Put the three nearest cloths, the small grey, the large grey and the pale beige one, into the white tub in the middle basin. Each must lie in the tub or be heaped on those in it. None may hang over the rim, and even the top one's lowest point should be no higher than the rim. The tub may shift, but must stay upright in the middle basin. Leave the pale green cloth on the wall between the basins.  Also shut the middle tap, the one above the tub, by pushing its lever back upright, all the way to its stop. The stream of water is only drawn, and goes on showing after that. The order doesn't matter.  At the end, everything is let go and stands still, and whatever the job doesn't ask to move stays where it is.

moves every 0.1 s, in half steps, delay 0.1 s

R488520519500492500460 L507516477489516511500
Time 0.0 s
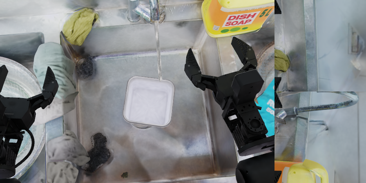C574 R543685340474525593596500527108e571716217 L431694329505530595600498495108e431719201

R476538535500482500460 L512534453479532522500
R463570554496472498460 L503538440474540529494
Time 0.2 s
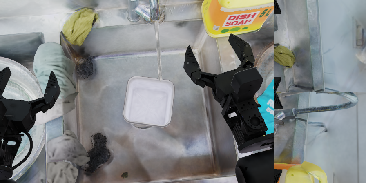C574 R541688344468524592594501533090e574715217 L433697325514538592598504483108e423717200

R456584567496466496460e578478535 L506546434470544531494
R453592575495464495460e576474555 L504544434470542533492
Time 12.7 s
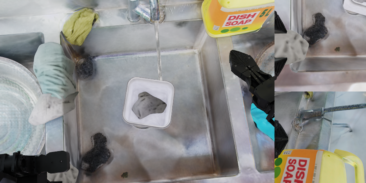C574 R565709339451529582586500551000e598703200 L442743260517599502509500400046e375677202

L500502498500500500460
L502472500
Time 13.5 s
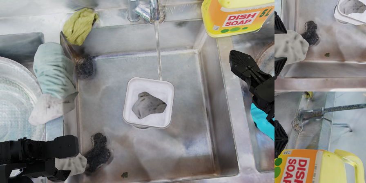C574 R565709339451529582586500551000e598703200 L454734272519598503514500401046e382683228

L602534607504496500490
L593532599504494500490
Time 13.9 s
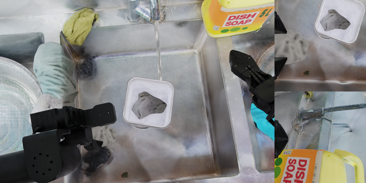C574 R565709339451529582586500551000e598703200 L475741292520598505517502401046e401691249

L588534593502492498490e596514560
L588536593502492498490e599510552
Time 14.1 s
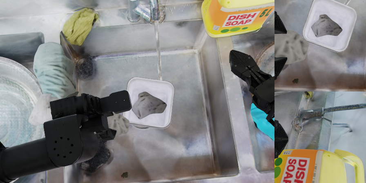C574 R565709339451529582586500551000e598703200 L485745301521598506519502402046e411694254

L585536597502492498490
L579554586500492498490
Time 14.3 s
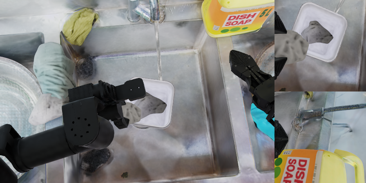C574 R565709339451529582586500551000e598703200 L494749310521597508521503402046e421695258

L572570577502490498490
L549574548500490498490
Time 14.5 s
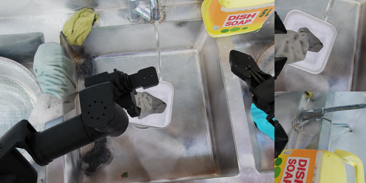C574 R565709339451529582586500551000e598703200 L501755319521597511524505403046e431697259

L533568528498494498490
L511540513
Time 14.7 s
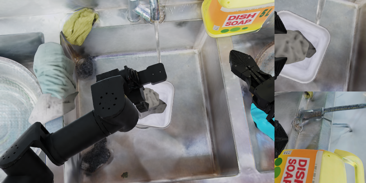C574 R565709339451529582586500551000e598703200 L505760322522597511525505403046e437699259

L502512502
hold
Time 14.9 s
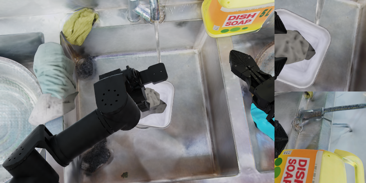C574 R565709339451529582586500551000e598703200 L505764323521597511526505404046e439700258

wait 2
L502522500
L506546497
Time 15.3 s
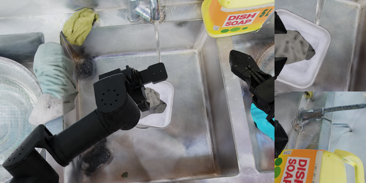C574 R565709339451529582586500551000e598703200 L505764323522597511526505404046e439700257

L507574491
L509586489
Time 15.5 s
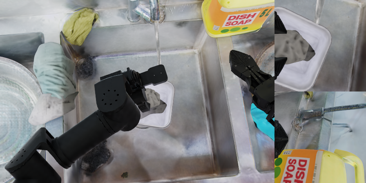C574 R565709339451529582586500551000e598703200 L507771323522597511526505404046e441702255

L505576491
L501560492e508502497
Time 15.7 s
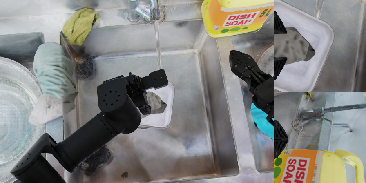C574 R565709339451529582586500551000e598703200 L507778322522597511526505404046e443704254

L500548498e504496504
L496544502
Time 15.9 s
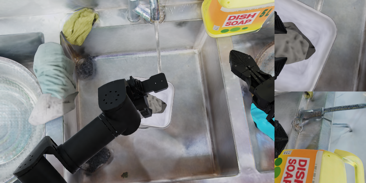C574 R565709339451529582586500551000e598703200 L508785321522597510527504404046e444704253

L496528502500498502516
L500512498498500500516
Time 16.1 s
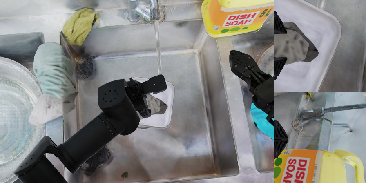C574 R565709339451529582586500551000e598703200 L507787322522597511527505404046e444704253

L500504500500500500514
L498502500500500500507
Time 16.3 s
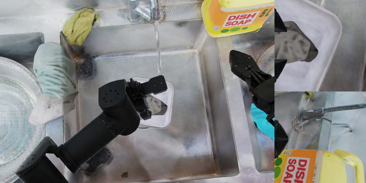C574 R565709339451529582586500551000e598703200 L507788322522597510526504404058e445704253

L498500500e495496505
hold
